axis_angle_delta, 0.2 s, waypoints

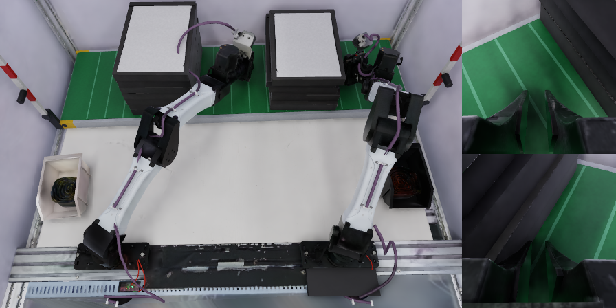R 604 -379 56, 81 50 -32, 48 -87 -14, 17. L 628 -81 65, 82 -47 -33, -49 -87 2, 19. Camera -177 -51 953, 46 3 -89, 0 -100 -4

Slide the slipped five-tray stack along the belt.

right position: -0.5 6.0 2.0; rotation: 0.63 -0.02 0.77 2.8; gripper: 1.8
left position: 0.0 -0.1 0.0; rotation: -0.30 -0.84 0.46 0.4; gripper: 2.0
